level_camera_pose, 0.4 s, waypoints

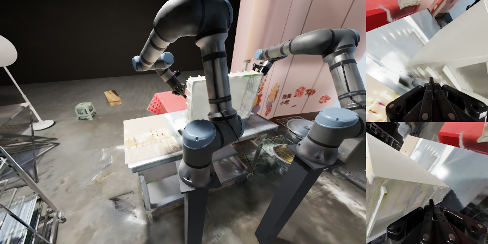R 598 383 1225, -50 81 -32, 36 53 77, 0. L 13 381 993, 63 78 1, 72 -57 -40, 0. Camera 671, 0 51 86, 100 0 0
R650596556450581468536553577000 L503595498563578501572443460000

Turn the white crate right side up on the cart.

R647596558455577455539562568000 L504595500568573489567432470000
